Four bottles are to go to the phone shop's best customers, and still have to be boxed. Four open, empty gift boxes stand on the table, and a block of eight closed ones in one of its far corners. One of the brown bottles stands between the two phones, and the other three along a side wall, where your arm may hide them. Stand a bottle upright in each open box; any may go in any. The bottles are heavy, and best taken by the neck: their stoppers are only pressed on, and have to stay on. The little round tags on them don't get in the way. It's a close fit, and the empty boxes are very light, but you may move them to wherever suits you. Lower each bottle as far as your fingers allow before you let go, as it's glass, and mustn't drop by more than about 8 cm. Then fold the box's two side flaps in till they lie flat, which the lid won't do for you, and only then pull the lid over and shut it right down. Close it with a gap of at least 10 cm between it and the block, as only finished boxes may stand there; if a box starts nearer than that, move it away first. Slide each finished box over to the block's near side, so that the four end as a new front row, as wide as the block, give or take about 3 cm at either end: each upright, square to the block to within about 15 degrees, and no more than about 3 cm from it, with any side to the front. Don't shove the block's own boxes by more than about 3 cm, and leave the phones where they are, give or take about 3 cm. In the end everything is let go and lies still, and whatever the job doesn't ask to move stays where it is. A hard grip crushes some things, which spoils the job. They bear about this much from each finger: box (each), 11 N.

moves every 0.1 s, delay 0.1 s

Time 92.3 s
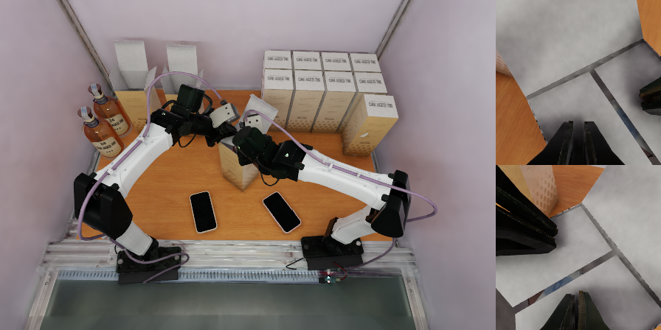C561 R503670368470562573593504536003 L496671378575559529534503406007

R507513499499501495500 L499509496496500502500
R507513499499501495500 L499509496497500502500
R507513499499501495500 L499509496497500502500
R507513499499500495500 L499509496497500502500
R507513499499500495500 L498509496496500502500
R507513499499500494500 L498509496496500502500
R507513499499501494500 L498509496496500502500
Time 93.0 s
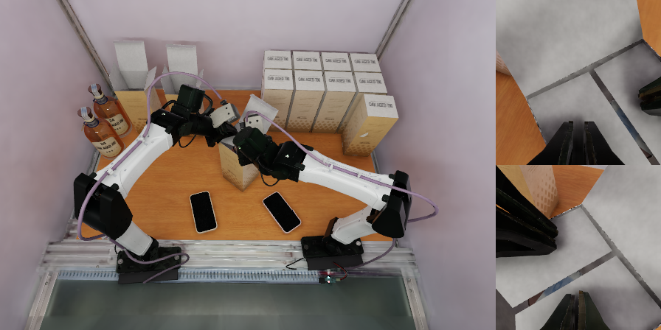C561 R503670368469561573593504536003 L496671378575559529534503406007

R507513499498501494500 L499509496496500502500
R507513499498501494500 L499509496496501502500
R507507498498501494500 L497506492495502502500
R507501498498501494500 L496503489494503503500
R511491496499500495500 L494494487494505501517
R514480496501500496500 L493484485495508500517
R521476495505498498500 L488477486499512495528
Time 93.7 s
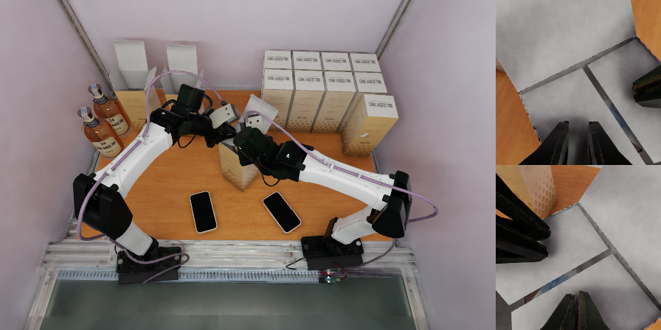C561 R504670368471562573593502536003 L495671376575561525533499405017

R528472495510497502500 L484472488503516490517
R535474496515496506500 L478471493507519483526
R537476498520495510500 L473470495511521479516
R532480505522495513500 L477473498515521476521
R526480511524494515500 L482478500518521474511
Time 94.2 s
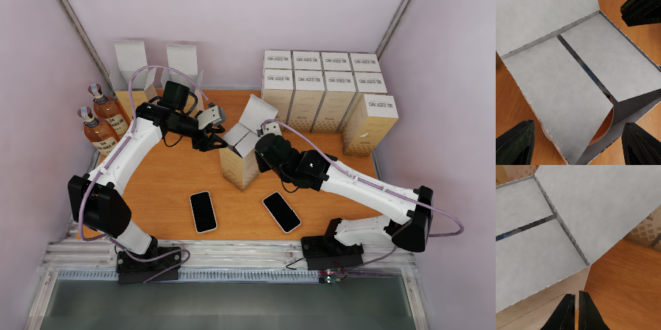C561 R519671365471558576592495539003 L487669371582557511519492402056

R518479520523494516500 L490490504516516473511
R512478525522493516500 L495498508515512473500
R507477530521493515500 L502505510514508474500
R505477532521492515500 L507505514515505475500
R498474533521492514500 L512505515515503478500
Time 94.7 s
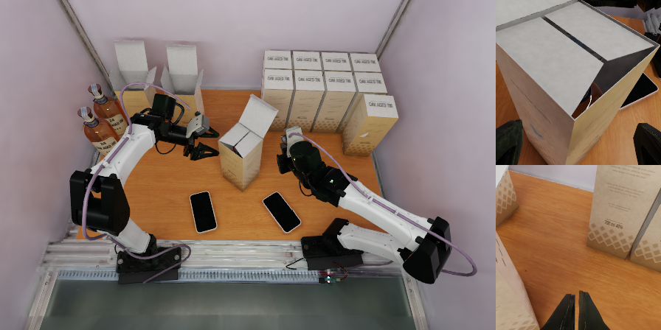C561 R533679372468545583592495538003 L483677368593538503507490401069

R493470533521491514500 L515502516515501480500
R480465533520491513500 L518496515515501484500
R473465533518492512500 L519493513514502486500
R466461531516493510500 L516488511513503489500
R464456530515495510500 L510486508511503491500
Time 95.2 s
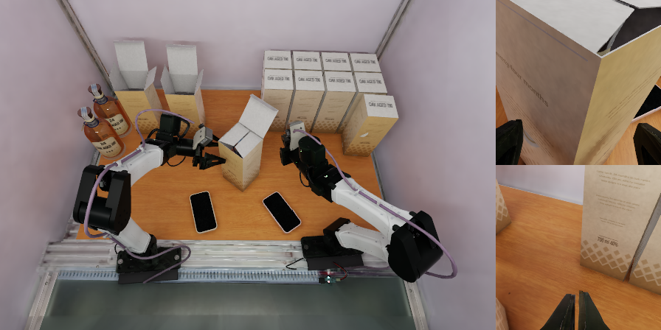C561 R533684383463537585591497541003 L488688370596526505508490401069

R465442525514496510500 L505483507511503493500
R472436519515497511500 L503482506510503494500
R473432513513497510500 L502483505510503494500
R478433504509499507500 L501484505509503494500
R477432497504499505500 L501484505509503494500
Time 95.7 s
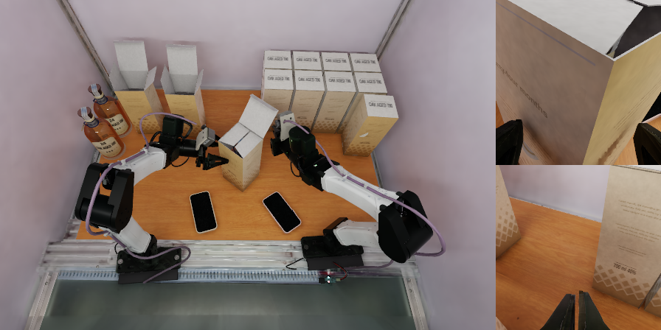C561 R525679390459534585590498544003 L489689370597524506508492401069

R478434487499500503500 L501484505509503495500
R481441479495501501500 L501484505509503495500
R481452473492502500500 L501484504509503495500
R481461470491503499500 L501485505508503495500
R481474470490504499500 L501486504508503496500
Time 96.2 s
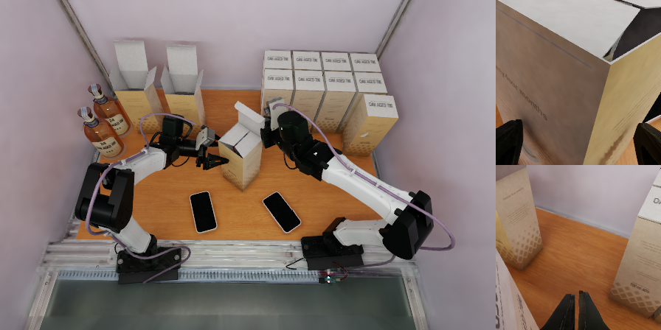C561 R515661383457539582588498547003 L490688370597522505507493400069

R480483471490505498500 L501488503506503497500
R480490473491506499500 L501488502506502497500
R480491474492506500500 L501489502506502497500
R480493479494506502500 L499493502507502498500
R479494483495506503500 L498498502506502498500
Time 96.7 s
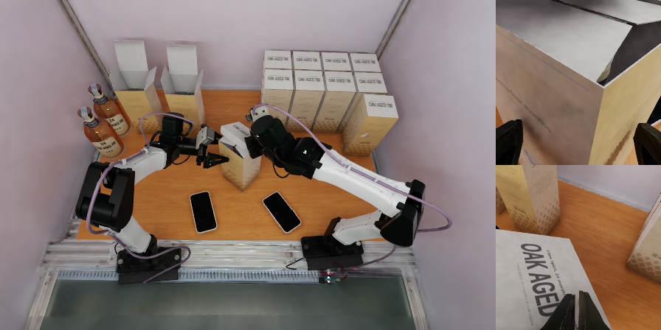C561 R506662371462555574588496548003 L490686371598519504504498400069

R480497488497506504500 L495508502505501499500
R479498492498506505500 L494517502505500499500
R481499496500505507500 L493530502503499500500
R482498499501504508500 L492543502
R483499500502503509500 L492554502498496503500
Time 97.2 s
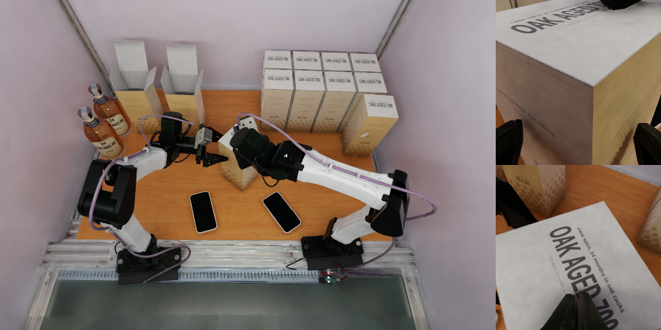C561 R501669366468563571589494545003 L490686371599515502501506400069

R482505499502502508500 L493557502497496503500
R484507499502501506500 L494554501498496503500
R486508498501500505500 L495548501499496503500
R488509497499499503500 L495539500499496503500
R490509496 L495533500499496503500
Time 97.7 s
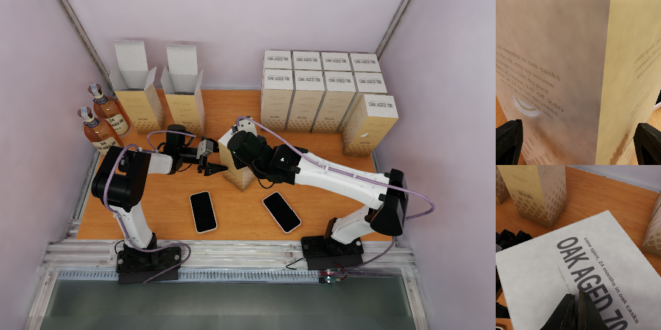C561 R499669367467558575591498542003 L489703372599515501500504400069

R491509495497498501500 L495529499498496503500
R491509495497498501500 L495529498497496503500
R491509495497498500500 L495528497496495503500
R491509495497498500500 L495525497496495504500
R492509495497498500500 L494523497494495504500
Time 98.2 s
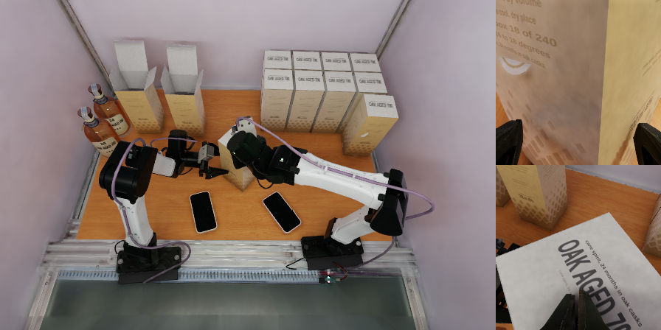C561 R498669367467557575591499541003 L489710372599515501500507400069

R493509495497498500500 L494522497493496504500
R493509495497498500500 L494524496491496504500
R493508495497498499500 L494524496491496505500
R493509495497498499500 L495520496492495504500
R493508495497498499500 L495517497493495504500
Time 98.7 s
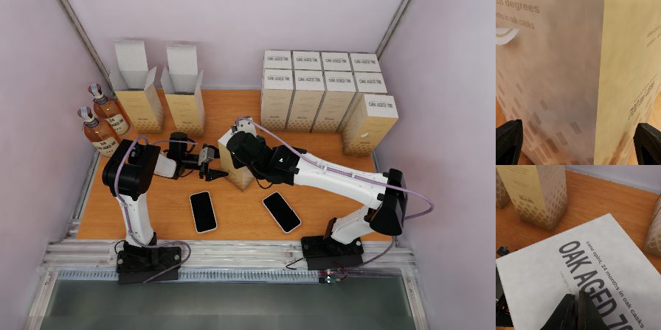C561 R498669367467557576591499541003 L489713371599515501500505400069

R493508495497498499500 L495516497493495504500
R493509494497497499500 L494516497493495504500
R494508495497497499500 L494516496492495504500
R493508495497497499500 L494516496492495504500
R494508495497497499500 L495515498493496504500
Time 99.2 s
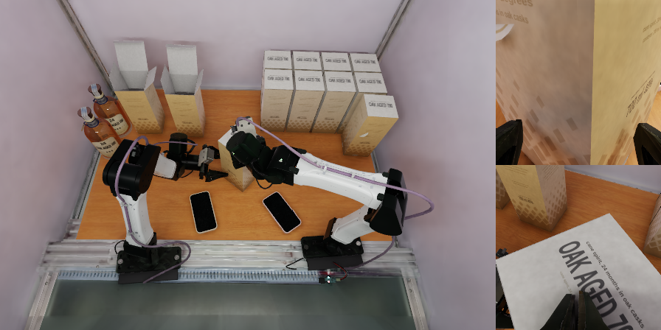C561 R498669367467557576592499540003 L489714371599515501500504400069

R494508495497497499500 L497511501495496504500
R493509494497497499500 L498507503497497503500
R493509494497497499500 L499504502498498502500
R493508495497497499500 L499502501
R494508495497497499500
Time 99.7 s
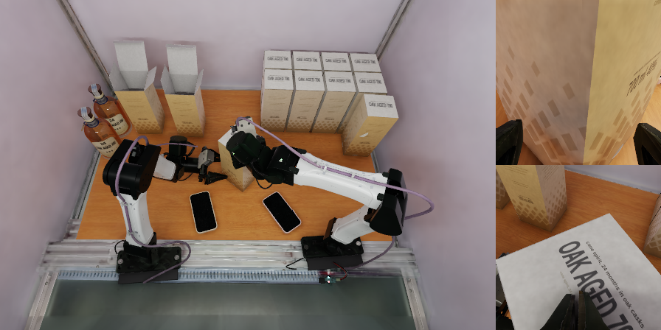C561 R498669367467557576592499540003 L487717370598518504504499400069

R494508495497497499500
R493509494497497499500
R493509494497497499500
R494509495497497499500
R494503495498498499500 L503499500
R495497496 L505500500
R500486497500497501500 L512501501501498500500
R505474497501497502500 L519502501501496500500
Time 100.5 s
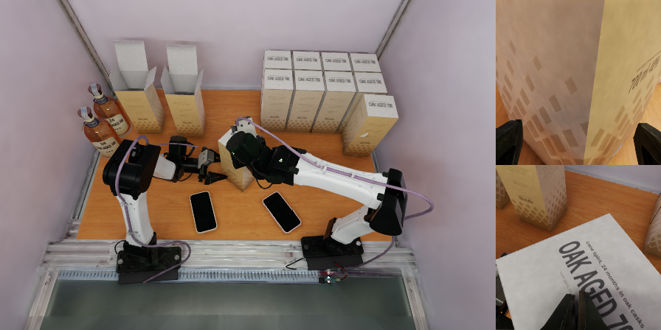C561 R498669367467557576592499540003 L487718371598519504505498400069

R514466496505493505500 L527501502502489499500
R524457494509490508500 L534498503502485499500
R533454492514487513500 L537493507504478498500
R536451493517485518500 L540490510504474497500
R532450493520482521500 L540488512504471497500
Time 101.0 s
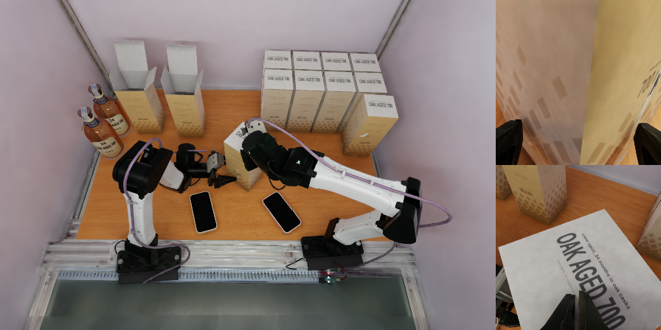C561 R507667364461556574588498548003 L496720370596521516517498402069

R528450494521480522500 L538486515504469496500
R525449492522479522500 L536485517504468496500
R524448490524478522500 L535484518504467495500
R523447488525477522500 L534484519504470494500
R523447485525475521500 L533483521504472494500
